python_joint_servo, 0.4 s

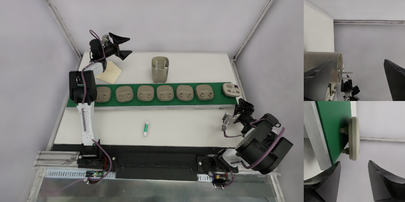R joints -47 79 17 33 -65 -110, 305 -431 108, 91 34 -22, 24 -2 97, 44. L joints 4 138 103 37 50 -94, 616 197 211, 69 -73 -2, 3 0 100, 88. Camera -124 11 844, 50 3 -87, 5 -100 -1
right.servo_j([-0.816, 1.380, 0.297, 0.573, -1.127, -1.922])
right.gripper.move(0.044)
left.servo_j([0.077, 2.401, 1.801, 0.654, 0.872, -1.647])
left.gripper.move(0.088)

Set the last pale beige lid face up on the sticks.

right.servo_j([-0.816, 1.382, 0.309, 0.518, -1.164, -1.944])
right.gripper.move(0.045)
